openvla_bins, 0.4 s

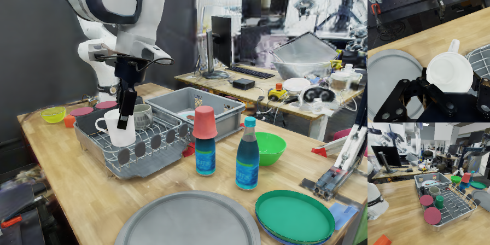R -164 -3 632, -27 92 29, -32 -37 87, 73. Camera 515, -6 -90 -42

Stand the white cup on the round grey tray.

146 144 98 127 118 124 93
